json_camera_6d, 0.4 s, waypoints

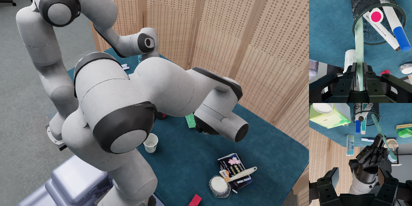R 131 -21 974, -46 -36 82, -87 38 -32, 60. L -3 -31 1119, 8 99 13, 99 -7 -10, 9. Camera 1010, 0 -63 -77
{"right": {"position": [0.131, -0.021, 0.974], "rotation": [0.199, 0.852, 0.485, -0.868, 0.383, -0.317], "gripper": 0.060}, "left": {"position": [-0.003, -0.031, 1.119], "rotation": [0.085, -0.135, 0.987, 0.993, -0.071, -0.096], "gripper": 0.009}}

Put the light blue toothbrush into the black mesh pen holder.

{"right": {"position": [0.131, -0.021, 0.974], "rotation": [0.199, 0.851, 0.485, -0.869, 0.382, -0.315], "gripper": 0.060}, "left": {"position": [0.009, -0.027, 1.144], "rotation": [0.090, -0.140, 0.986, 0.991, -0.089, -0.103], "gripper": 0.000}}
